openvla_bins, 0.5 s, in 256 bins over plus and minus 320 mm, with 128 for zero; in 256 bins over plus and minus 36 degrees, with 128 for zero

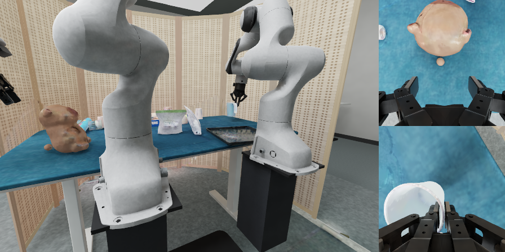R 359 -164 1289, -12 96 24, 98 15 -10, 7. L -601 -88 577, 35 84 42, 52 19 -83, 70. Camera 251, 1 -98 -22

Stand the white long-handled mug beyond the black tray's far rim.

119 131 111 128 165 135 0 128 128 128 128 128 128 210
